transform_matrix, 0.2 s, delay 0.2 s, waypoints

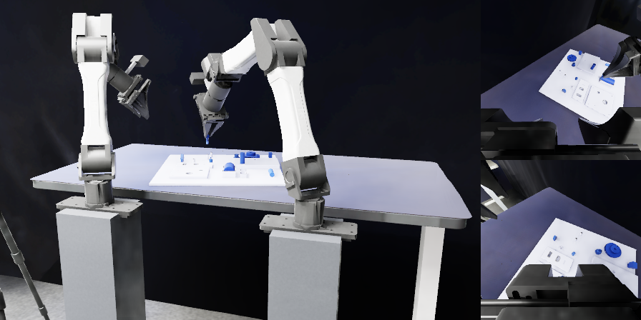R 370 103 122, 52 49 -70, 68 -73 0, 9. L 388 334 171, 52 -55 -65, -71 -70 2, 74. Camera -881 -338 343, 94 25 -22, 26 -97 0
right matrix: 0.509 0.683 0.524 0.370 0.474 -0.731 0.491 0.103 0.718 -0.002 -0.696 0.122; gripper: 0.009
left matrix: 0.466 -0.713 0.524 0.388 -0.456 -0.701 -0.549 0.334 0.759 0.017 -0.651 0.171; gripper: 0.074

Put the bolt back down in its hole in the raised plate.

right matrix: 0.629 0.595 0.500 0.405 0.457 -0.803 0.381 0.050 0.629 -0.011 -0.778 0.122; gripper: 0.000
left matrix: 0.461 -0.714 0.527 0.388 -0.454 -0.700 -0.551 0.334 0.762 0.014 -0.647 0.171
